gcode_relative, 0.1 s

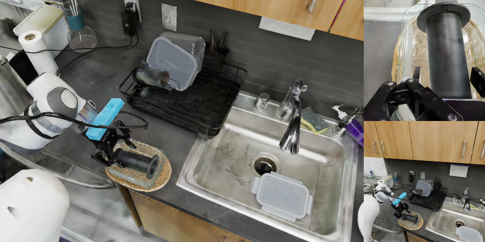R 359 41 217, -1 -66 -75, -100 2 0, 70. Camera 28 -276 1016, 54 22 -82, 37 -93 0

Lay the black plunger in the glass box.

G91 G1 X-0.1 Y-0.1 Z4.9 A0.0 B0.0 C0.0 S70.7
